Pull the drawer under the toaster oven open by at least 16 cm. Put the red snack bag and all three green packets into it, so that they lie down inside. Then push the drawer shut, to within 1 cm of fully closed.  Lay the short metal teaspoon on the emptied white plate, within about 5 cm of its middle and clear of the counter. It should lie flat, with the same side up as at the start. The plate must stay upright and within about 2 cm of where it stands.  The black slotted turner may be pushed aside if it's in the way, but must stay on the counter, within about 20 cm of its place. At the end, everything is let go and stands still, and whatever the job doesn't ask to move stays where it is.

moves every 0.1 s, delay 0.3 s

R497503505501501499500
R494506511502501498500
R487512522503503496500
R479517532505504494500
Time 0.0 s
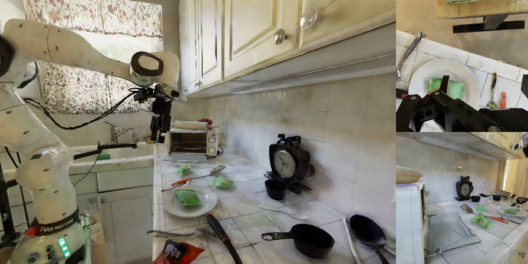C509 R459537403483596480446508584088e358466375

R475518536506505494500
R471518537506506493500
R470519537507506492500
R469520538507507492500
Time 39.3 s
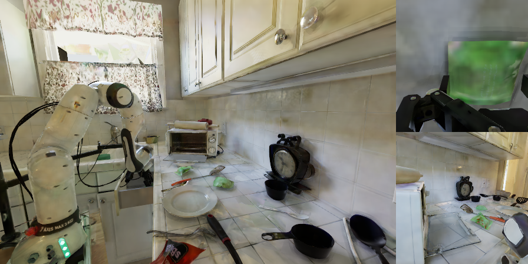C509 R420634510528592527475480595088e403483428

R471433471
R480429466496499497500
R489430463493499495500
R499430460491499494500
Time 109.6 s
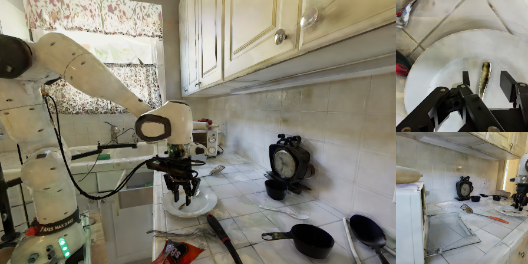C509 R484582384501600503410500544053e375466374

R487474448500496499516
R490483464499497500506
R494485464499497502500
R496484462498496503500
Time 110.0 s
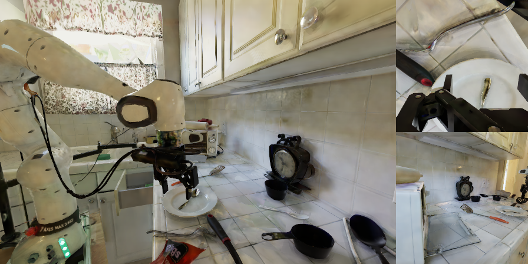C509 R481570366504600508409501542088e365467367

R499482455498496504500
R500485462498497504500
R502485460497497508500
R505486459497496511500
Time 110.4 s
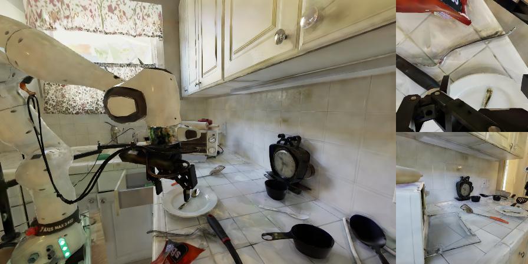C509 R480566357504599509408500539088e364468366

R508485457497496513500
R510488465497497512500
R512489469497497512500
R512490473497497511500
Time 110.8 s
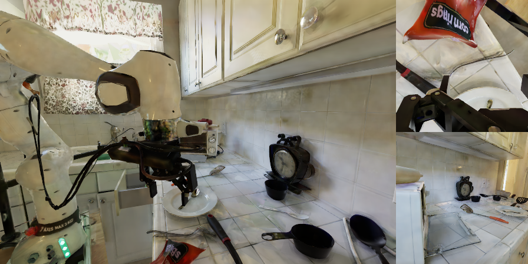C509 R480561344498600510407494536088e369467367

R511491475497497510500
R509491477497498509500
R507492481498498508500
R506493484498499507500
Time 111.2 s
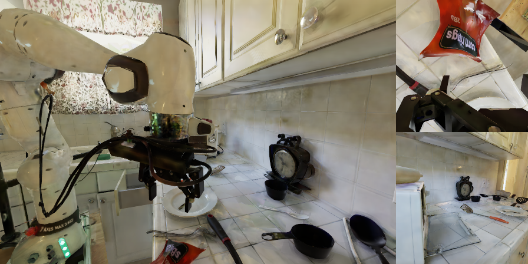C509 R483559337491599509406488533088e379467371

R504494489498500506500
R503495490498500506500
R502495490499500506500
R501495489499500505500
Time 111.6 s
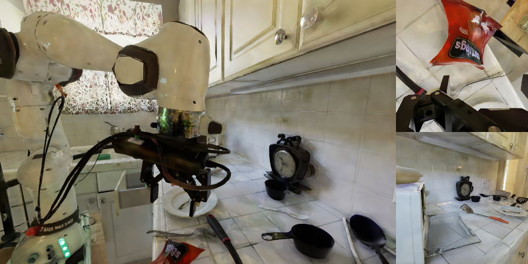C509 R485557332486599508406485532088e387467375

R501495488499500505500
R500496489498500505500
R500497493499501504500
R499498495499501504500
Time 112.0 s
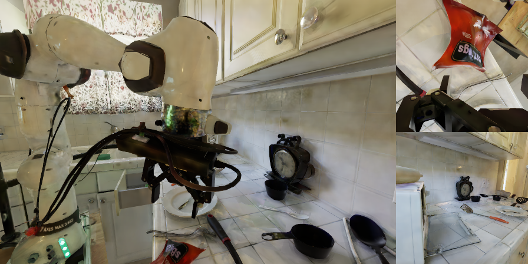C509 R486556330484598508406482531088e391468377

R499498497499501503500
R498498497499501503500
R498498498499501503500
R498498498
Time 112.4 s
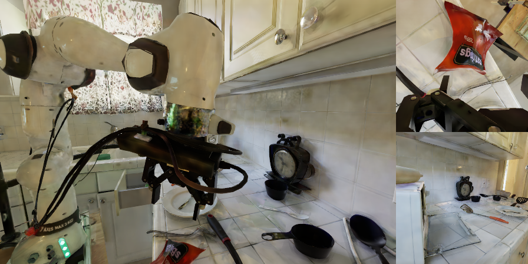C509 R486556329482598507407481530088e394468378

R499499498
hold
hold
hold
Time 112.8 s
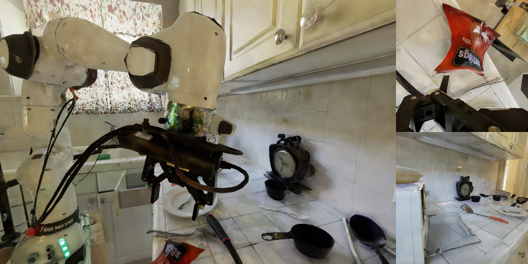C509 R485555328480598506407479531088e395469379

hold
hold
hold
R502503501501499501500
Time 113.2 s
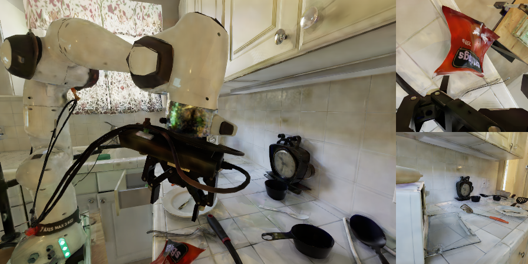C509 R485555328480598506407479531088e396469379

R505507500501498503500
R512518498501495507500
R518528496500492512500
R524539494499489516500
R527546492498487520500
R523539491497489517500
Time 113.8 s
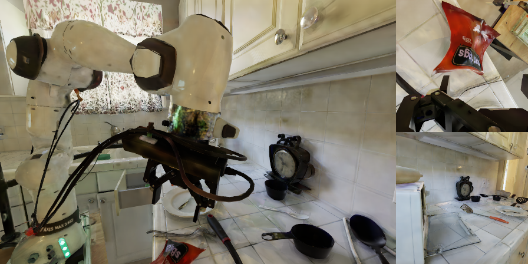C509 R487559329475596509407473527088e405473382

R515538490497490516500
R508534490498491515500
R504521492499494511500
R499517493500495509500
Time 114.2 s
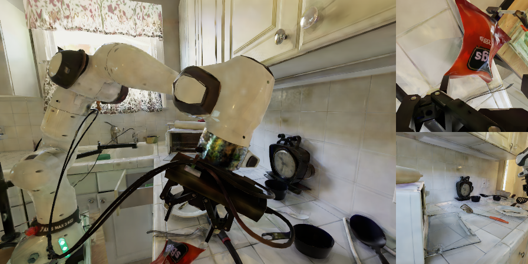C509 R492570329460591505410460518088e420481386

R495514494500495508500
R493512495500495507500
R495507495499496505500
R495505495498497504500
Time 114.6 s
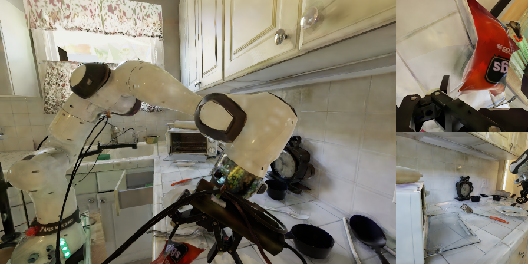C509 R492578328449586502415450513088e429489387

R494504495498498503500
R493504494498498502500
R493503494498498502500
R492505494498498501500
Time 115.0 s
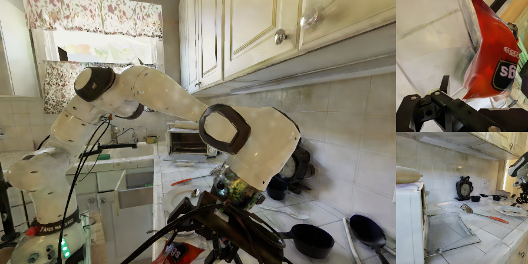C509 R490582328446584502416446511088e431491387

R492506494498498501500
R491507494498498500500
R493505494498498500500
R496504494497497499500
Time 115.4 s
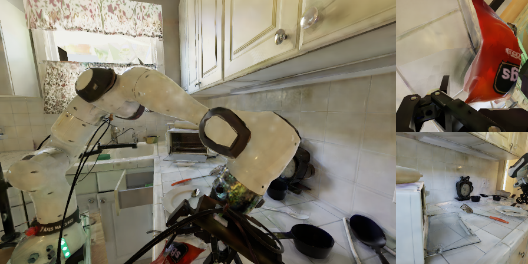C509 R489583328445583503417445511088e432492387

R497502494497497499500
R498501494497497499500
R498500494497497499460
R498500494497497499460
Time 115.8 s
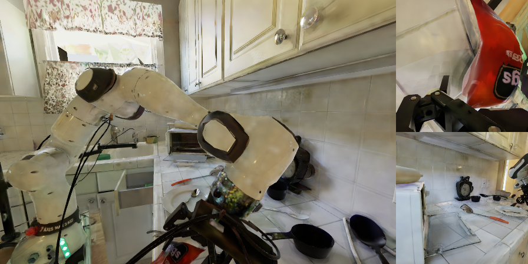C509 R488585328444583503418444511088e432492387

R498499496498498499460
R499500499499499498460
R500502500500500498460
R500503500500500499460
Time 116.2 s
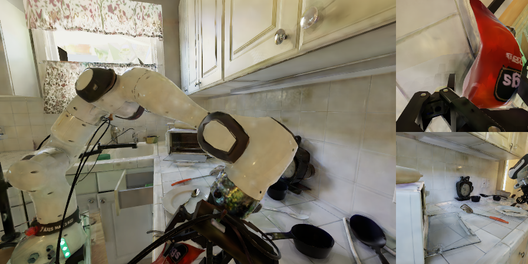C509 R487584327444583500418444511066e431491387

R500503500500501499460
R500503500500501499460
R500503500
R500504500
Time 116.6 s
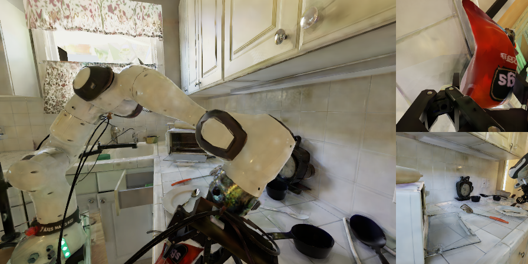C509 R487584327445583500417445510065e430490387

R500504500
R500504500
R500504500
R500504500
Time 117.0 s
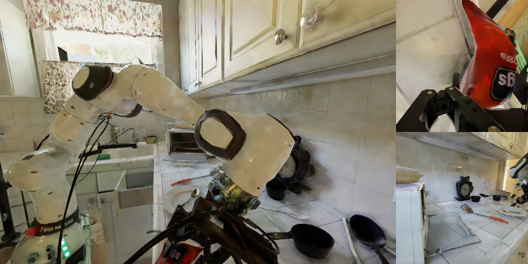C509 R487583326445584500417445510065e429489387

R500504500
R500504500
R500504500
R500504500
R500504500
R500504500
R500497501499503499490
R500491502498505498490
R499475510497510495490
R498460519496515492490
R497456533497518490490
R495458544498518489490
R493465550499518488490
R492473552499517489490
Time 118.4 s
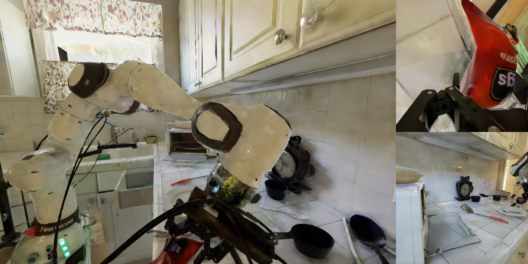C509 R488578329450587502415451520065e425485387

R491479553500517489490
R490481552500517490490
R489485539500513492490
R488486539500513492490
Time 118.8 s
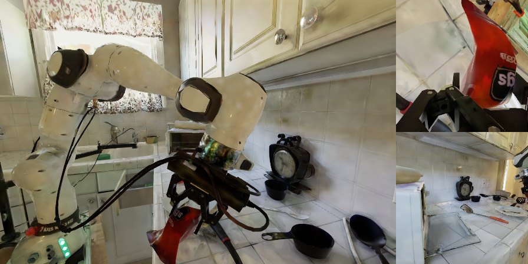C509 R489568345463593507414463535065e410475386

R487487540500514492490
R487487545500515491490
R488489539500512493490
R486489540501510495490
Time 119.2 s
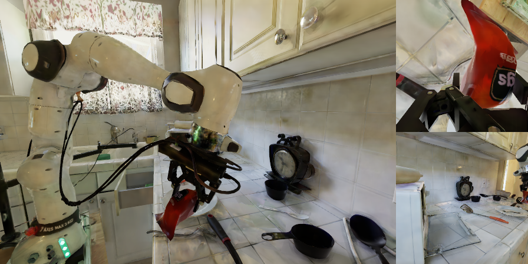C509 R488565357473596510415471545065e397469383

R484491541501509497490
R484492544500508499490
R486494536500507500490
R486496536499506501490
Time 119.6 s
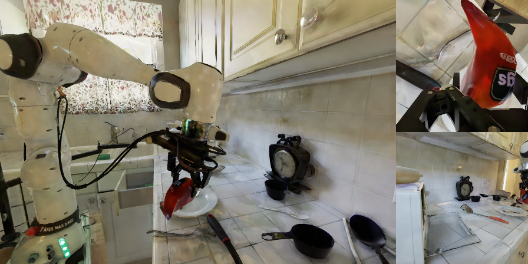C509 R487563368479597511417477551064e387467378

R485498536499506502490
R484499540499506502490
R486499532499505502490
R486499533499505502490
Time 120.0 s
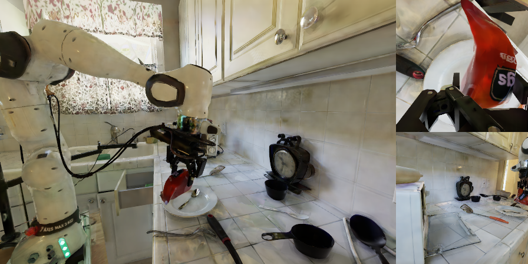C509 R483562382481597512419478555064e380466376

R485500534499505502490
R483500538499506502490
R485500531499505502490
R485500533499505503490
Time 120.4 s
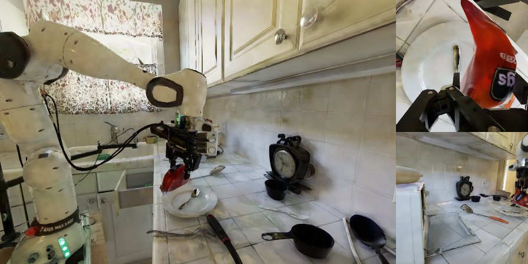C509 R480562394481598511421478557064e377466375

R485501534500506503490
R484501539500506503490
R486501533500506503490
R486501536501506503490
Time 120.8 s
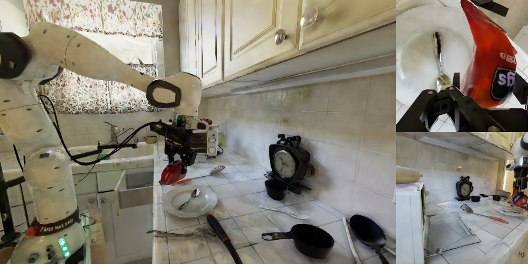C509 R477562405481598510422479559064e375465375

R485501539501506503490
R484501544502507504490
R486501537502506504490
R486501539502507504490
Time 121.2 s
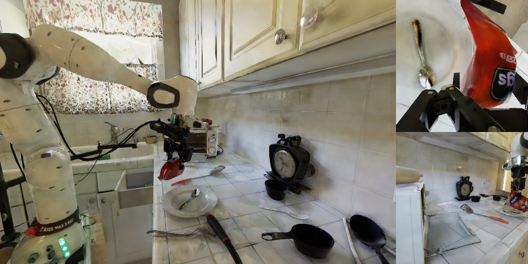C509 R474562414482598509423480560064e375465375

R485501540502507504490
R483501545501507505490
R486501537501506505490
R485502538501506505490
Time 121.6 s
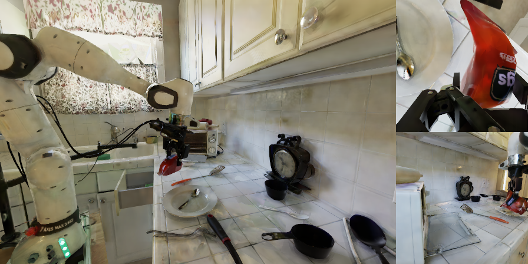C509 R470562425482598509424481562064e374465376

R484503539501507505490
R482505543501507505490
R485505536501507505490
R483506536500507505490
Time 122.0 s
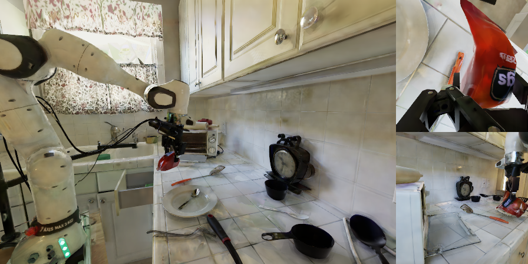C509 R465562438482598509426481564064e374465378

R481507537500507505490
R478507541500507506490
R481507534500506506490
R479508534501506505490
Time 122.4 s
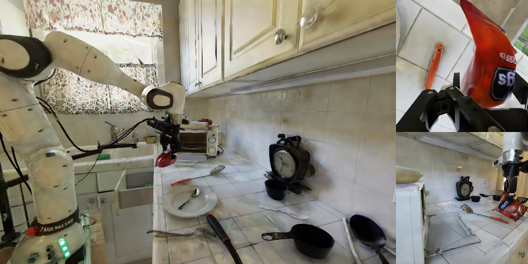C509 R460562449483598509428481567064e374465379

R477508534501506505490
R472509537502505504490
R476507531501505505490
R472507530502504504490
